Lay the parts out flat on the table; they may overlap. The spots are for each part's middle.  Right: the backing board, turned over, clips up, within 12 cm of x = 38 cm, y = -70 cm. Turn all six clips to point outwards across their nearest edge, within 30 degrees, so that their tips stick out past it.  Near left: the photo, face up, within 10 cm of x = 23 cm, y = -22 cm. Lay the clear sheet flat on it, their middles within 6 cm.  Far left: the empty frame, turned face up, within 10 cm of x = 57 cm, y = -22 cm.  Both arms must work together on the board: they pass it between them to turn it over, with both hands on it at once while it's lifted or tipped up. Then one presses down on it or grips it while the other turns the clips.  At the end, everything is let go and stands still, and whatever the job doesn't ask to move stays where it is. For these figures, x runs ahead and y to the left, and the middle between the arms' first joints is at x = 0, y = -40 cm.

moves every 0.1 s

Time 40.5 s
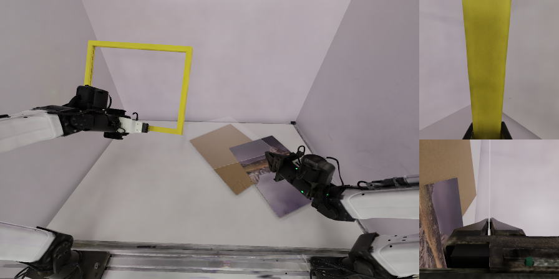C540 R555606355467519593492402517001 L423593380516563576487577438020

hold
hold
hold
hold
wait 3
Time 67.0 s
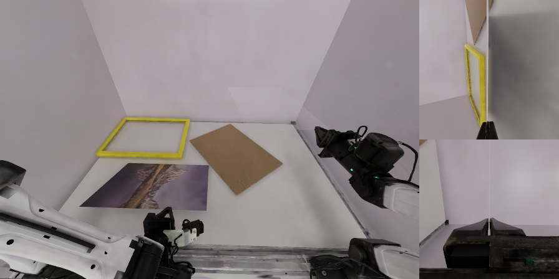C540 R598581363492502600500400502001 L469619307507539592498592461001

L492547491500499503500
L491548491498498503500
L490546491498498504500
L488543491497498504500
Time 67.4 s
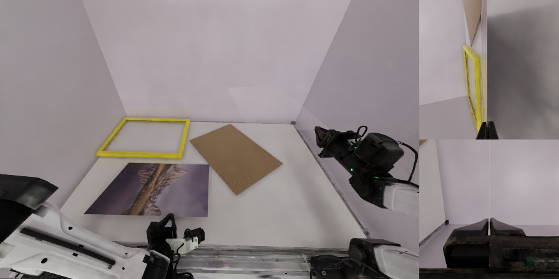C540 R598581363492502600500400502001 L470627306508536593499593464001

L488536493496498504499
L487533494496498504499
L487532494496498504499
L487534494496498504499
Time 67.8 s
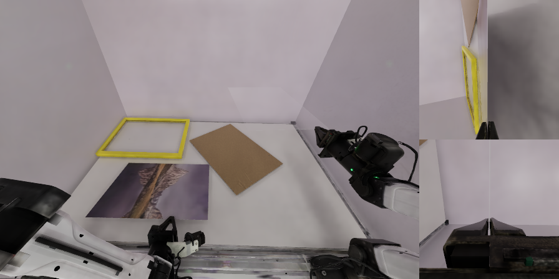C540 R598581363492502600500400502001 L470630305508536593499593464002

L487535494496498504499
L486534494496498504499
L486533494496497504499
L486531494496497504499
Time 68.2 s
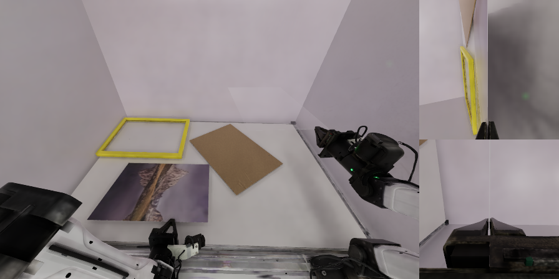C540 R598581363492502600500400502001 L470634304509535593499594465002

L486528495495497504499
L486525495495497505499
L486524496495497505499
L486524496495497505499
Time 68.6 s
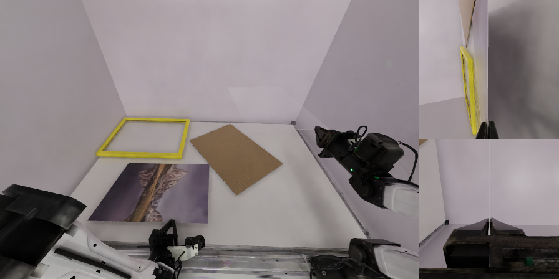C540 R598581363492502600500400502001 L470635304509535593499594465002

L486524496495497505499
L487522496495497504499
L487517497495497504499
L489512498495498504498
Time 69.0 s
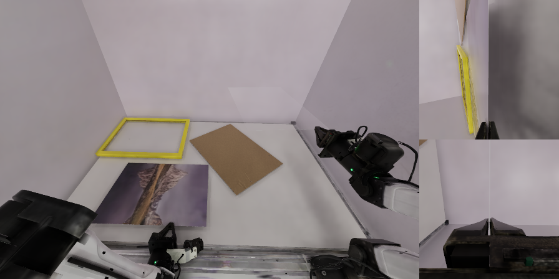C540 R598581363492502600500400502001 L468639303507536593498593464003

L492507499496498503498
L495504500497499503498
L498502500
L498502500
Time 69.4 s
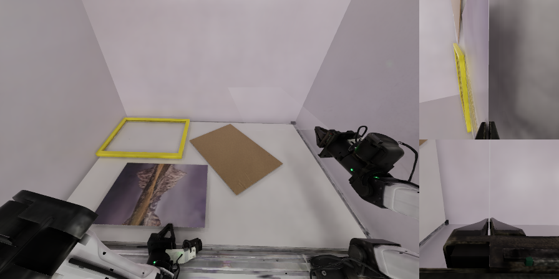C540 R598581363492502600500400502001 L468640303507538592498593462003

L498502500
L498502500
L498502500
L498502500
L498502500
L498502500
L498502500
L498502500
R485504503499494499499 L498502502497500502514
R471508506499488499499 L498502503495500502513
R467509506499487499499 L498501504495500503511
R462511508499484498499 L501497507499502502515
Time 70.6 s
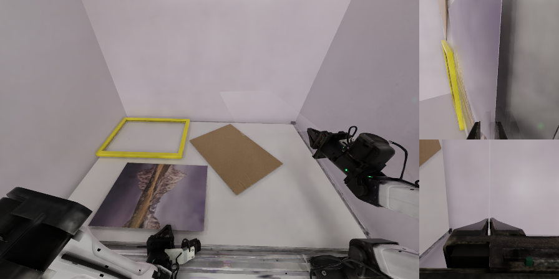C540 R591584364484505599500400505001 L466643301503547588498588453017

R460508508501483498499 L503493510501503502515
R464503507502485498499 L504491511503504501510
R460502507503483497499 L504490509504504502512
R458499508504482497499 L504490508503503502512
